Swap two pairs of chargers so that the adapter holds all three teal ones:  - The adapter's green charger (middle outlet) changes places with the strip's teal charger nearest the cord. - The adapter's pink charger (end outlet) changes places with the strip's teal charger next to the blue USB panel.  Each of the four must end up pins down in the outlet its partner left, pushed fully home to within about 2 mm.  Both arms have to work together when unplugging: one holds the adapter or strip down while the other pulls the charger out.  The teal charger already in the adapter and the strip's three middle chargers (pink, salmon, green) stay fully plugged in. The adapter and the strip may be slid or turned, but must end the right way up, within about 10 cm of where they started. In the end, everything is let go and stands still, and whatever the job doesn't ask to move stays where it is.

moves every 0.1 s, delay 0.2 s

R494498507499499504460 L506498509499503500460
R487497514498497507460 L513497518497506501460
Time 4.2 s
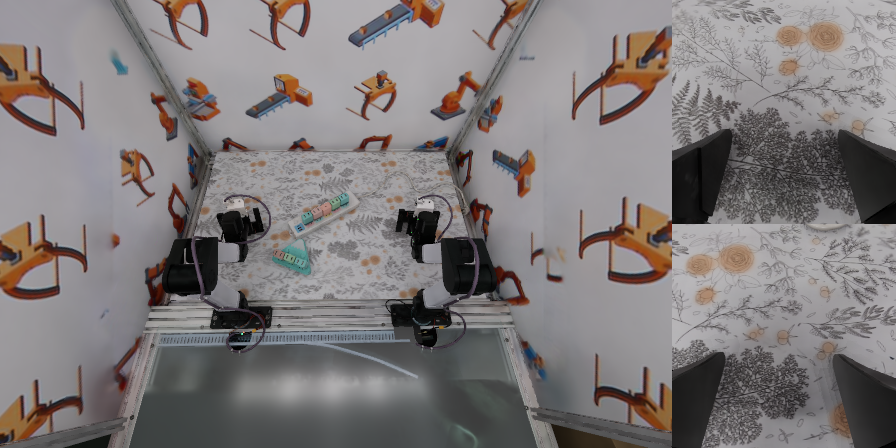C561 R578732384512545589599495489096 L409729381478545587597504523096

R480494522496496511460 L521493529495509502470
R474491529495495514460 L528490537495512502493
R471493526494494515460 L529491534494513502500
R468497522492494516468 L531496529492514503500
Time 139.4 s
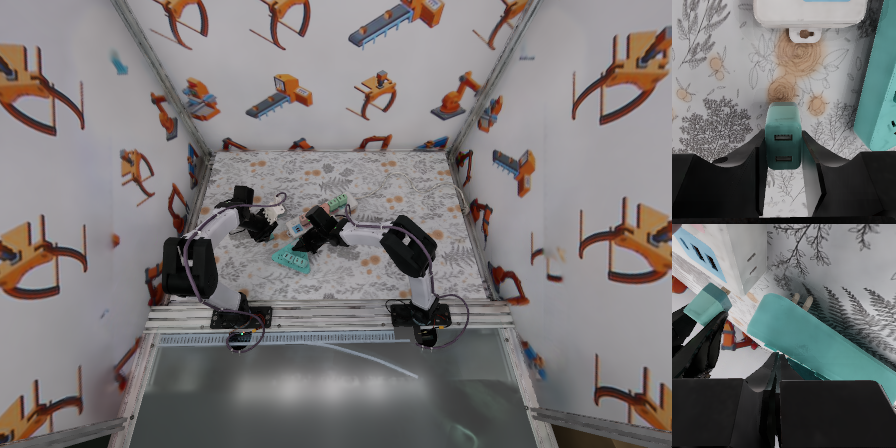C561 R459727348436576513553555435000 L435726362537589526555501417027

R503506497
R504506498
R504506498 L500490500
R504506498 L500481501
R503506497 L500465501
R503506497 L500450502
R503505498 L501444497501502501490
R504506498 L502444488500505501490
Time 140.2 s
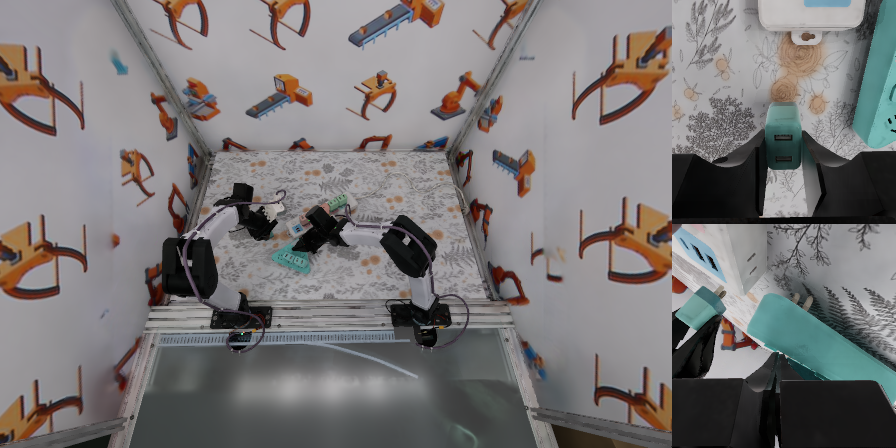C561 R459727348436576513553555435000 L435723363537589526555501417027

R504506498 L504455478500511502490
R503506498 L506465473500516502490
R503506498 L509476469500521502490
R503505498 L512480468502525502490
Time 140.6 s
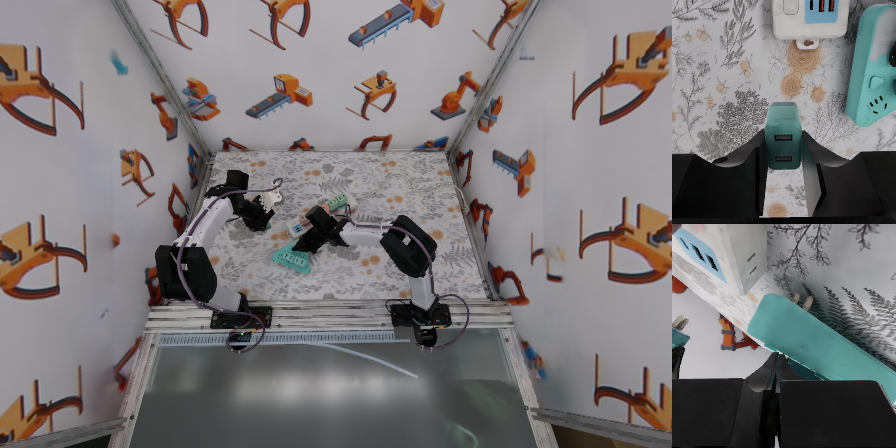C561 R459727348436576513553555435000 L435709364538588527552504415027

R503506497 L514481470504527502490
R503506497 L514482470505528501490
R503505498 L513484469505528501490
R504506498 L513487467504529501490
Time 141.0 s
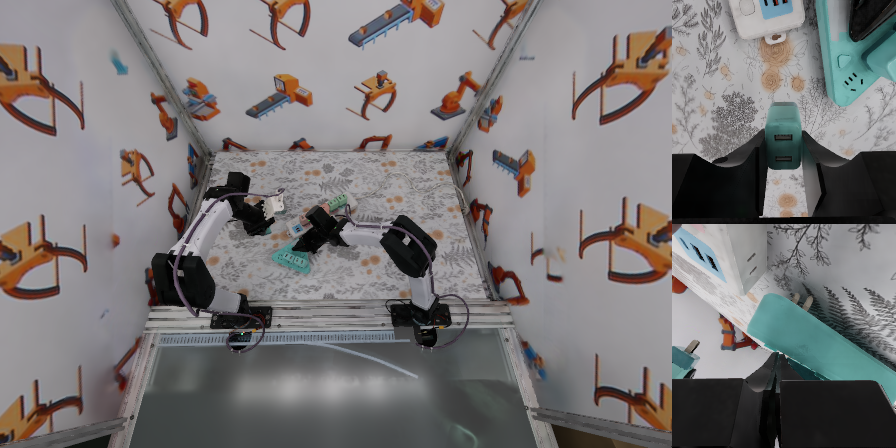C561 R459727348436576513553555435000 L437705358541589520532506405027

R504506498 L512489465504529500490
R503506498 L512491463503529500490
R503506498 L511492462503529499490
R504506498 L512492462503529499490
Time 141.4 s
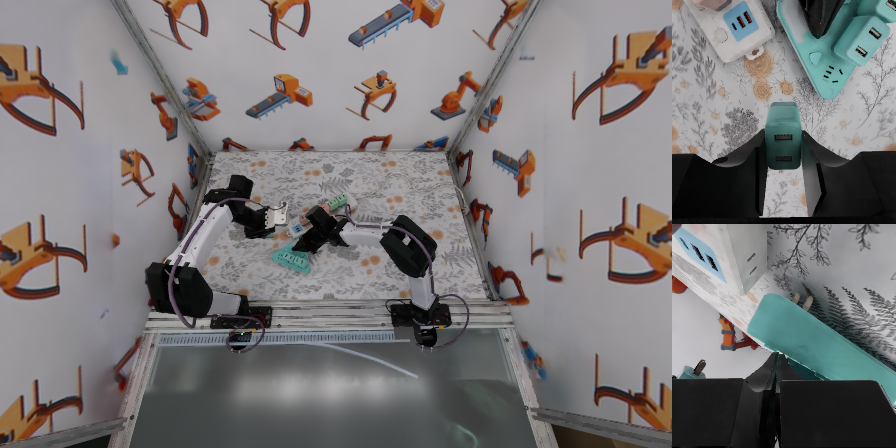C561 R459727348436576513553555435000 L440702352545588515506513401027

R503505498 L511496465503527499490
R503505497 L511500467502525499490
R503506497 L510510473501519499490
R503506498 L509516479500515499490
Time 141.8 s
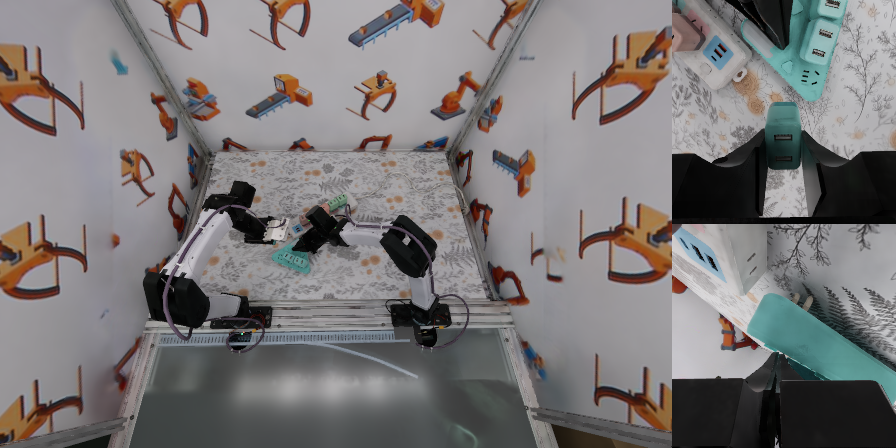C561 R459727348436576513553555435000 L443702345548587507481519404027

R504506498 L507512485500510499490
R504505498 L508509494502506498490
R503505498 L509507498503504498490
R503506497 L508508498503503499490
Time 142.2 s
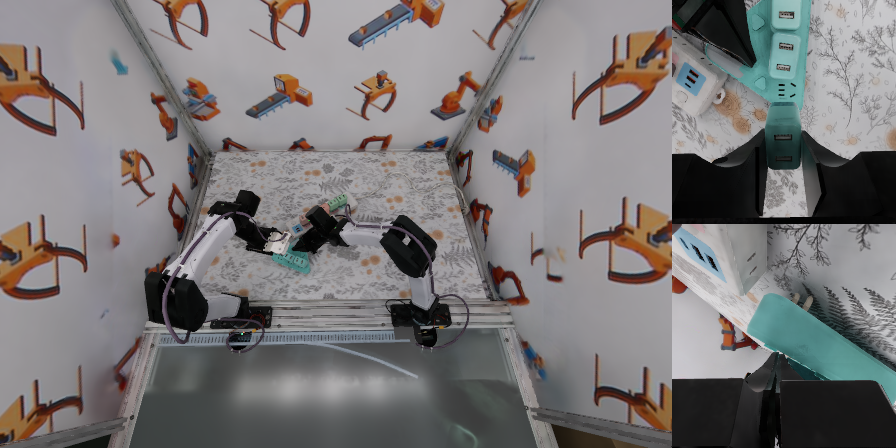C561 R459727348436576513553555435000 L445707340548587499469516406027

R503506497 L508507498503502499490
R504506498 L507505499502502499490
R504506498 L506504499
R504506498 L506504499
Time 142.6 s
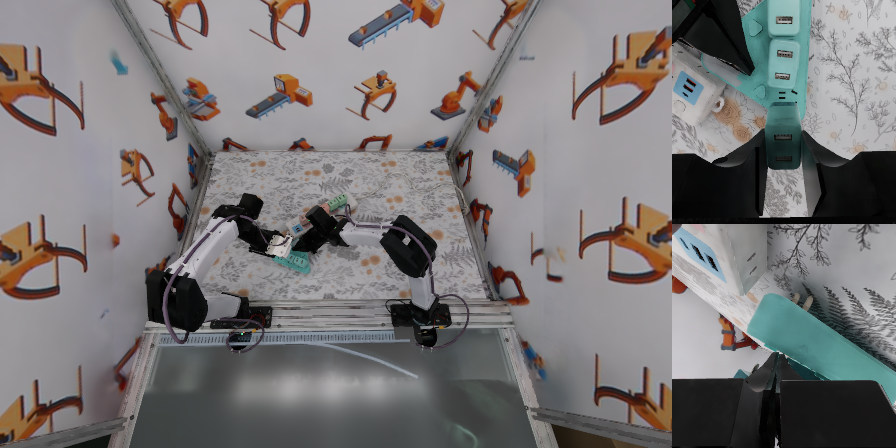C561 R459727348436576513553555435000 L446711340549587499467518407027

R503506497 L506506497
R503506497 L506505496
R504506498 L505502497
R504506498 L504500497
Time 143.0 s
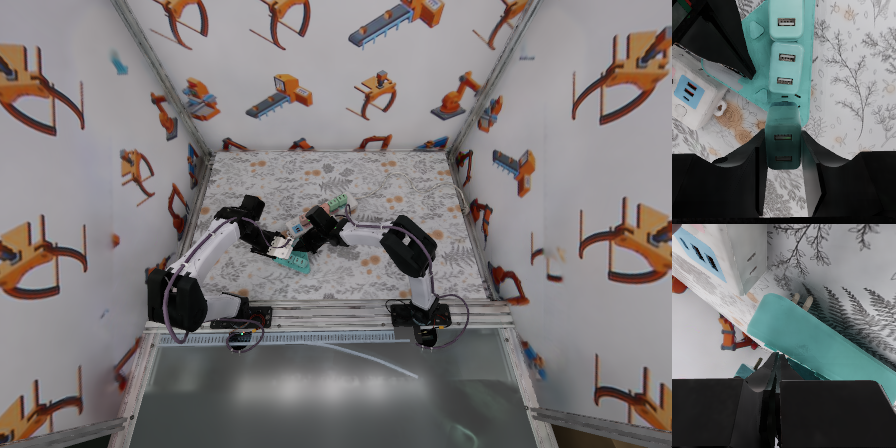C561 R459727348436576513553555435000 L447713341549587500466520408027

R504506498 L503500496
R503506497 L503500495
R503505497 L503500495
R503506497 L502500495
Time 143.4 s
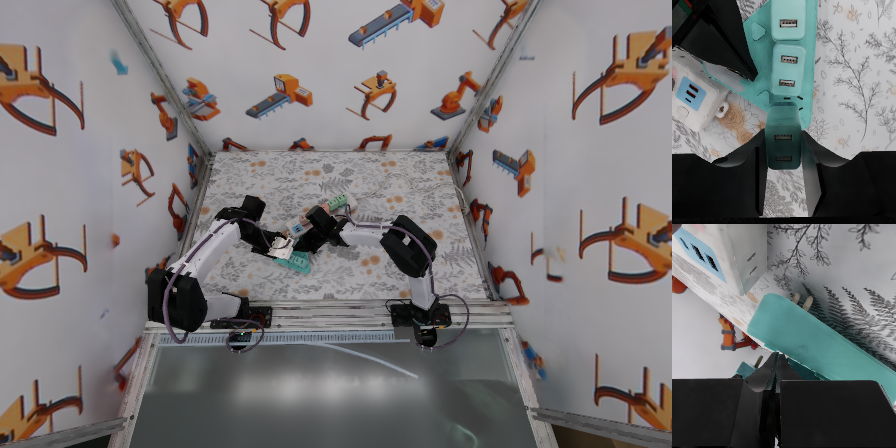C561 R459727348436576513553555435000 L447713341550587501465521408027

R504506498 L501500497
R504506498 L500499498
R504505498 L500499498
R503506498
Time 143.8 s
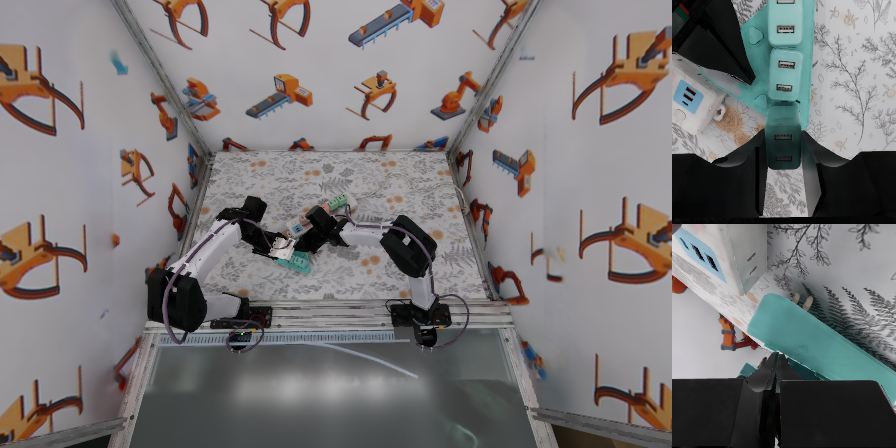C561 R459727348436576513553555435000 L448714340549587500466519408027

R503506498
R503505498
R503506498
R504506498
R503506497
R503506497
R503506497
R504506498
R504506498
R504505498 L501501500500501499490
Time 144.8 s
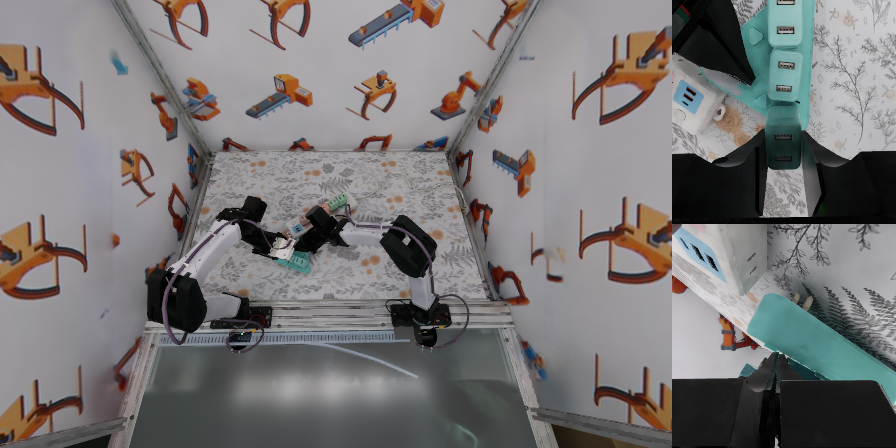C561 R459727348436576513553555435000 L448714340550587500466520408027

R504506498 L503503500
R503506498 L503504500499501498490
R503506497 L503504502
R503505497 L503504503
R504506498 L503504504
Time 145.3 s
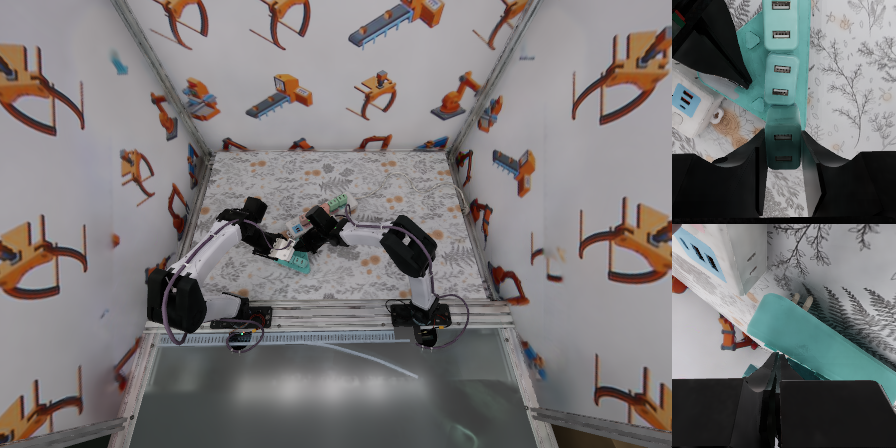C561 R459727348436576513553555435000 L448714339550586499466519408027

R504506498 L503504505
R503506498 L503503506
R503506497 L503503506
R503506497 L503503506
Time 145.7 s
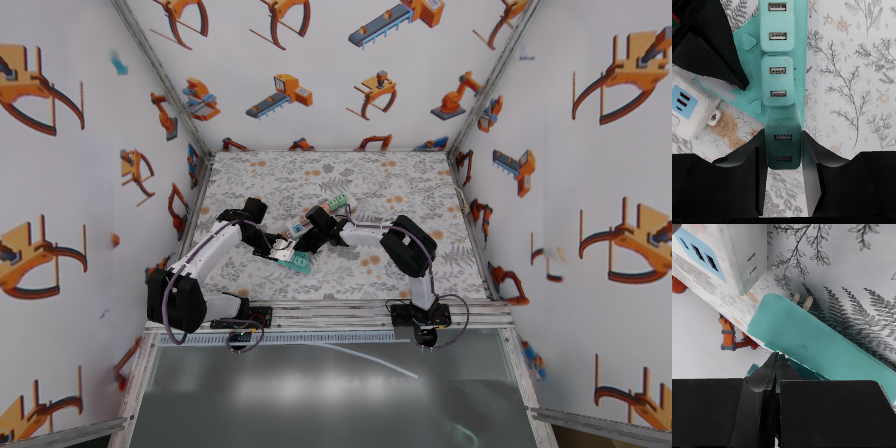C561 R459727348436576513553555435000 L448715339550586498466518408027

R503505498 L503503506
R504506498 L503503506
R504506498 L503502505
R504505498 L502502503
R503506497
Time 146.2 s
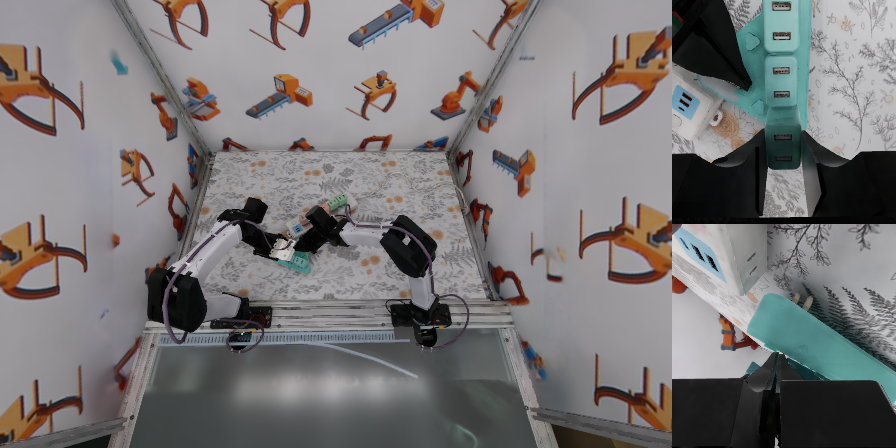C561 R459727348436576513553555435000 L449715339551586499466519408027

R503505497
R503506497
R504506498
R504505498
R504506498
R503506498
R503506498 L500501499499501499490
R503506497 L500503499498501500490
R503506498 L500504499497500500490
R504506498 L500504498497500500490
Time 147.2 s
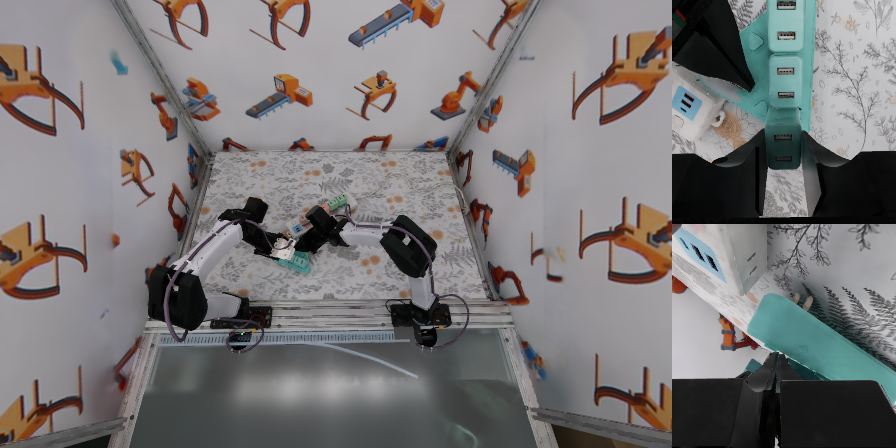C561 R459727348436576513553555435000 L449716340551586499465519408027

R504506498 L500504498497500500490
R503506498 L499505497496500500490
R503506497 L500505499496500500490
R503505498 L500505500
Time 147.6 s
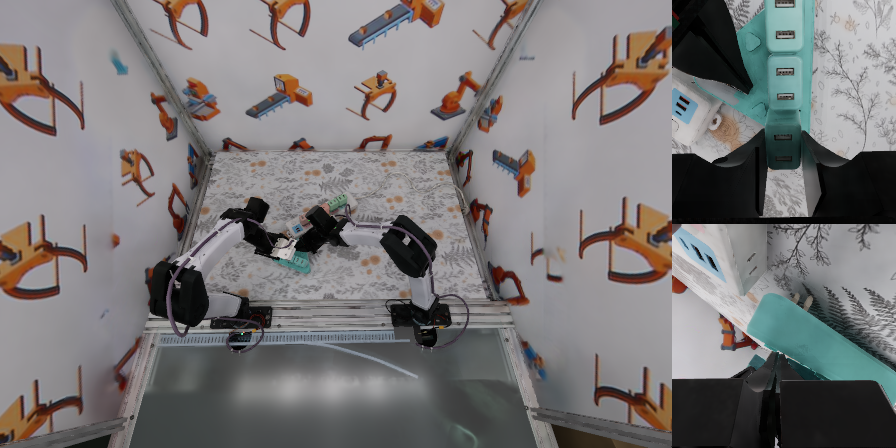C561 R459727348436576513553555435000 L449717340551586497465517408027

R503505498 L500502500
R504506498
R503505498
R503505498
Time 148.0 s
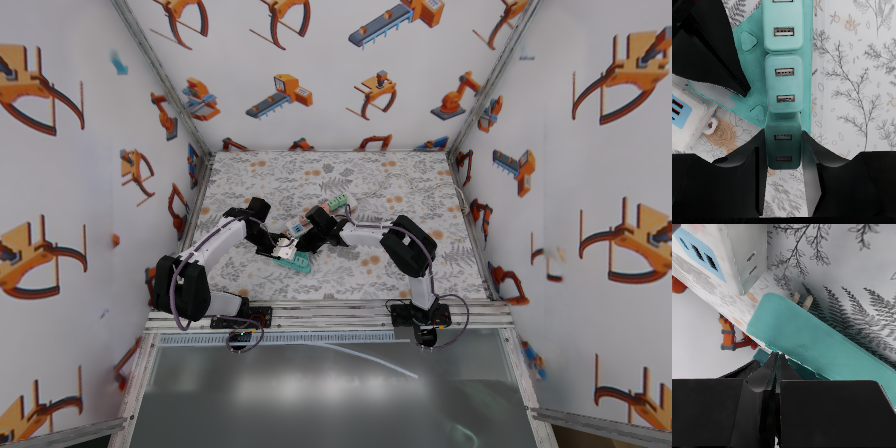C561 R459727348436576513553555435000 L449719341550586495465515408027

R503505498
R504505498
R504505498
R503506498 L501499499
R503506498 L501499499
R503505498 L501499499
R503506498 L501498499
R503505498 L501498499
R503505498 L501498499
R506510497498500496500 L497506498502498502490
R509515496498500494500 L494513498504496505490
R509515496498500494500 L494513499504496504490
R511518495497501493500 L491515498503496506490
R512520495497501492500 L488520497501497508490
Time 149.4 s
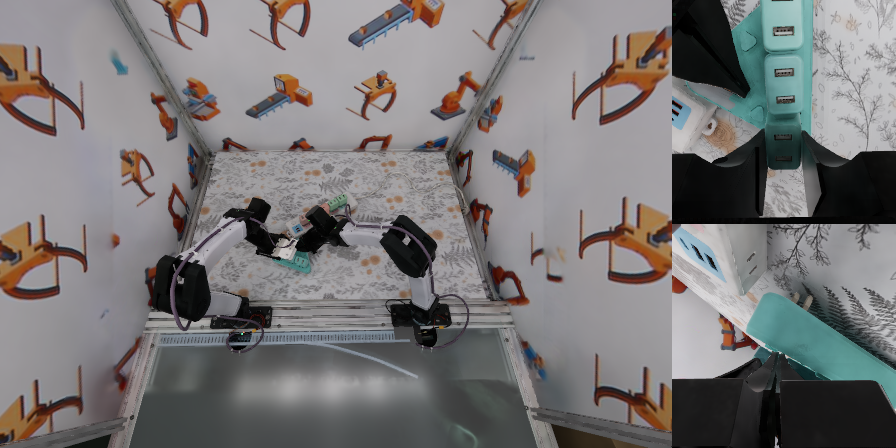C561 R459727348436576513553555435000 L449720341550586495465515408027

R512520495497501492500 L488519498500498508490
R512520495497501492500 L488519497500498509490
R510516496497501494500 L491513498501498507490
R508513497498500495500 L494508499501498504490
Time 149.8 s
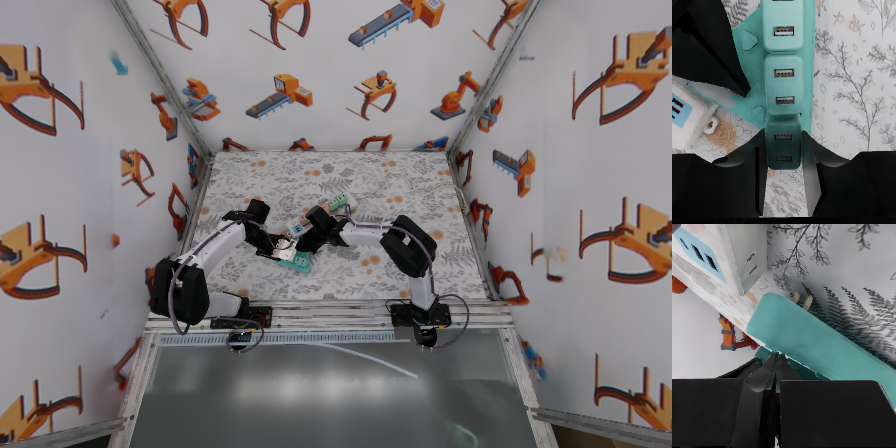C561 R459727348436576513553555435000 L449720340551586497466517407027

R506509498499500497500 L497504501502498503490
R503506498499500498500 L500501502503498501490
R503506498 L500501502503498501490
R503506498 L500502502503498501490
R503506498 L500502502503499501490
R503506498 L500502502503499501490
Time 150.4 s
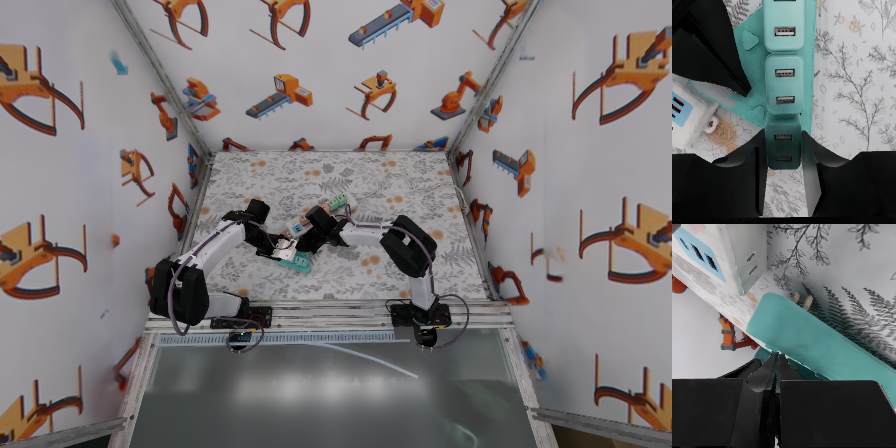C561 R459727348436576513553555435000 L449720340551586498467517407027

R503506498 L500503502503499501490
R504506499 L500503502503499501490
R504506499 L500503502503499501490
R503506498 L500503502
R503506498 L500503502
R503506498 L500503501
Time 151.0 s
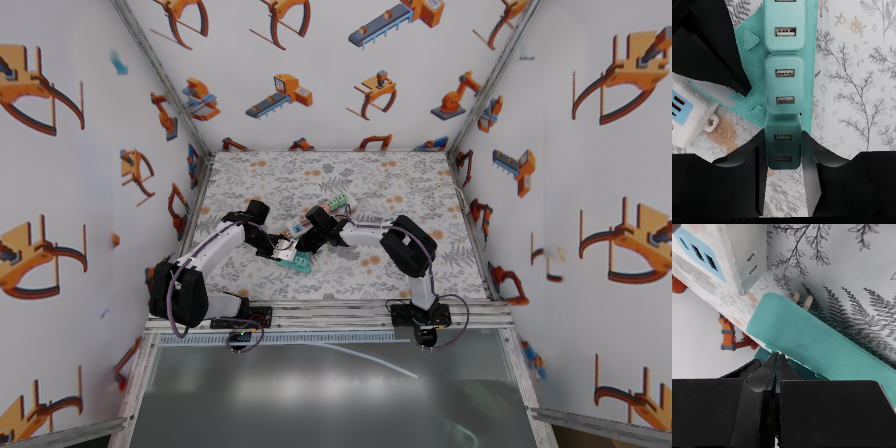C561 R459727348436576513553555435000 L449720340551586499468518407027

R503506498 L499502501
R503506498 L499502501
R503506498 L499502501
R506511497498500496500 L495510500500501504490
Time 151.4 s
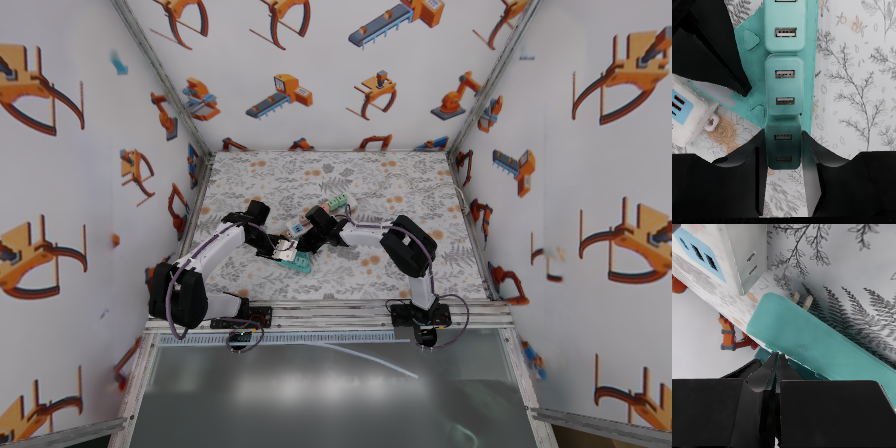C561 R459727348436576513553555435000 L449720340551586500468519407027

R509515496497501494500 L491517498499501508490
R511518495497501493500 L488522498498501510490
R512521494497501492500 L485527497497500512490
R512520495497501492500 L485522497497499510490
R513520495497501492500 L485522496496499510490
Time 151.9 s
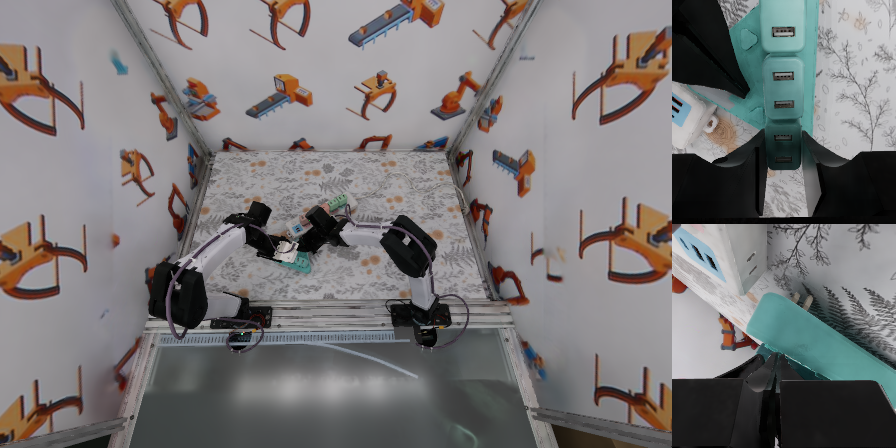C561 R459727348436576513553555435000 L450721341550587501467520408027

R511518496497501493500 L488516497497499508490
R509516496497501494500 L490511498497500506490
R508514497498501495500 L492508498498500505490
R508513497498501495500 L493508498497500505490
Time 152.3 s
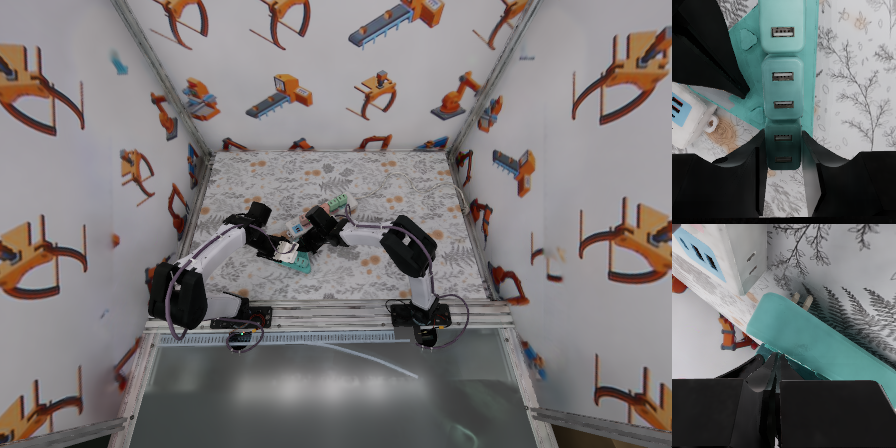C561 R459727348436576513553555435000 L450721341550587501467520408027

R506510498498500496500 L497503498498500502490
R504506499499500498500 L501498499498500499490
R504506499 L501498499
R503506498
R503506498
R503506498 L501498500
R503506498
R503506498
R503506498
R503506498
R503506498 L501498500
R503506498 L501498500
R503506498 L501498500
R503506498 L501498500
R503506498 L501498500
R503506498 L501498500499500499517
R503506498 L501498500499500499517
R503506498 L501498500499500499516
R503506498 L498499502
R503506498 L497500502
R503506498 L497499503
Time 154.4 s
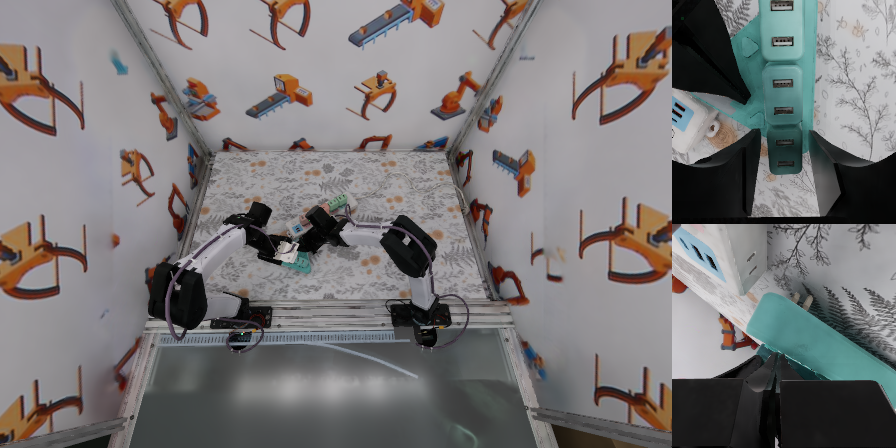C561 R459727348436576513553555435000 L451721340552586500467520408043

R503506498 L497499503
R503506498 L496493502
R503506498 L497488500
R503506498 L496477497
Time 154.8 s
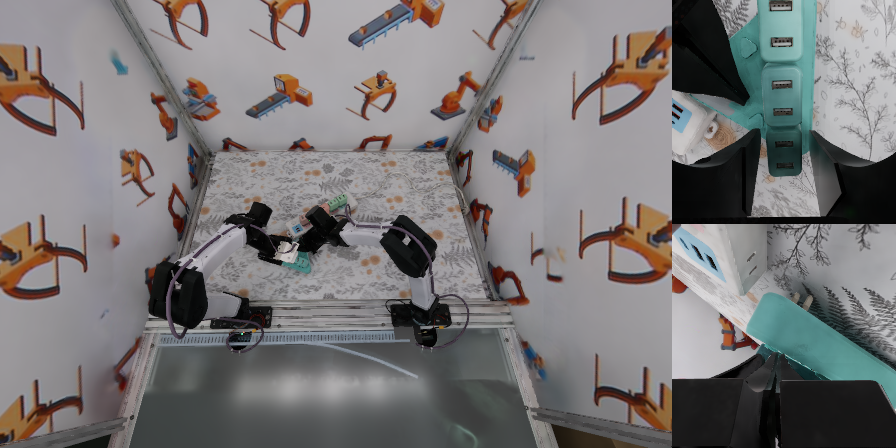C561 R459727348436576513553555435000 L451721340552586500467520408043

R503506498 L494469493
R503500499500500499500 L489460490
R503494499501500500500 L484455487501500501500
R503494499 L485465489
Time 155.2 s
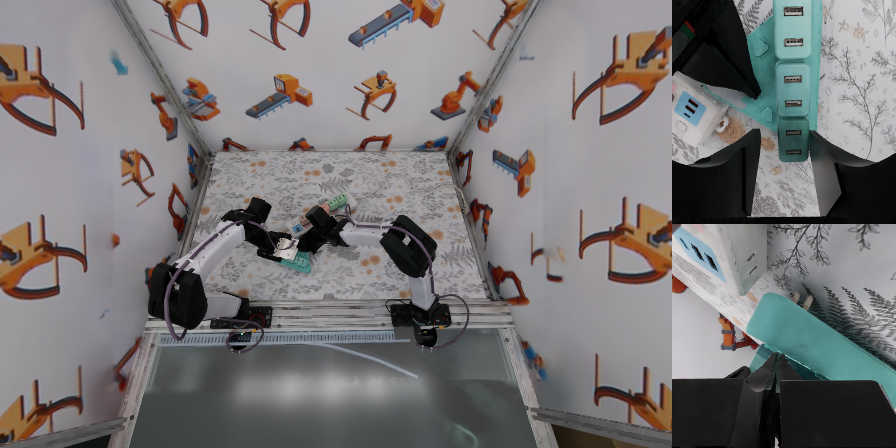C561 R459727348436576513553555435000 L451715341552586500467520408043

R502484499502500502500 L477470487501500501500
R502473500504500504500 L469473485501501501500
R508462501505500506500 L464474487503501500500
R510453502506500508500 L469477486504503499500
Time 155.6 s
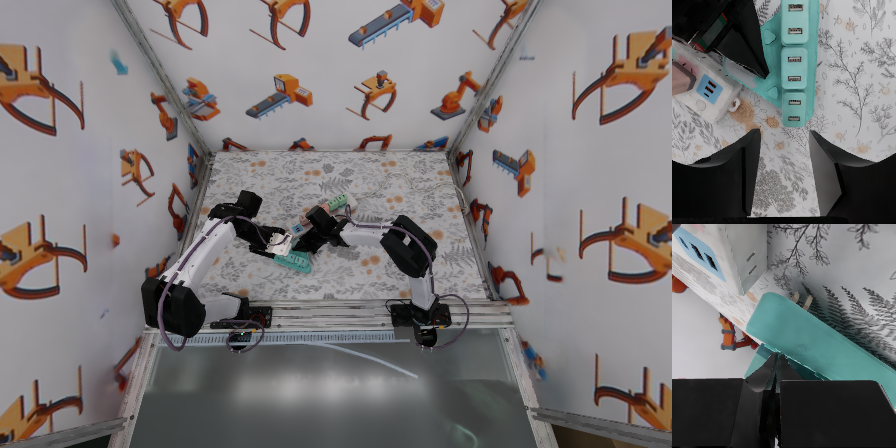C561 R459727348436576513553556436000 L446704340552585503469523408044

R506452504506499509500 L481485485502505499500
R504447508506499512540 L492491486500506499500
R502444509507498514540 L498493489500505499500
R502443508508498514533 L500494491500503499500
